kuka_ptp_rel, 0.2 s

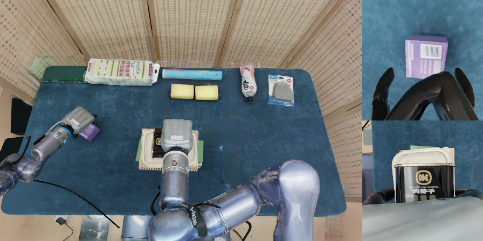R joints 96 -91 63 -109 34 112 277, 383 24 276, -2 36 -93, 100 -2 -3, 92, tips -12 79 135, -18 156 142, -26 78 90, -36 77 70, -51 84 60. L joints -51 -73 3 -62 77 29 4, 494 397 69, -12 7 -99, 87 -48 -14, 90, tips 27 72 133, 40 149 140, 37 73 85, 46 78 65, 62 74 56. Camera 230 -13 859, 36 0 -93, 3 -100 1

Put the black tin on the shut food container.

R: PTP_REL {A1 -0.58, A2 -0.63, A3 -1.08, A4 -0.25, A5 -0.92, A6 -0.35, A7 0.70}
R: GRIP(46.3)
L: PTP_REL {A1 0.10, A2 -3.09, A3 1.91, A4 5.56, A5 6.19, A6 1.19, A7 -7.07}
L: GRIP(96.0)
